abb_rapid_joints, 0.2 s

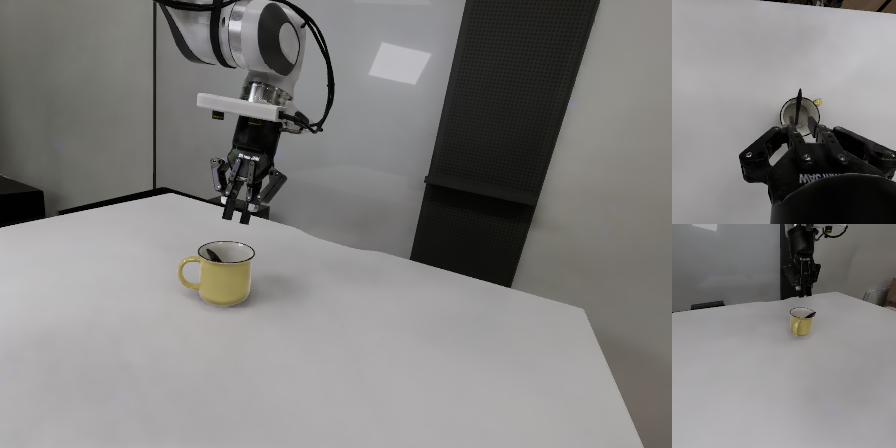R joints 5 48 0 -74 1 102 2, 647 62 152, -35 -1 -94, -6 100 1, 30. Camera 116 -293 360, 90 30 -30, 35 -92 14
MoveAbsJ [4.9,47.8,0.2,-73.9,0.9,102.1,1.8], vmax, fine, tool0;
g_MoveTo 30.0;

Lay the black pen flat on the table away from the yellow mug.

MoveAbsJ [5.7,47.2,0.1,-78.6,0.1,107.5,1.2], vmax, fine, tool0;
g_MoveTo 29.6;
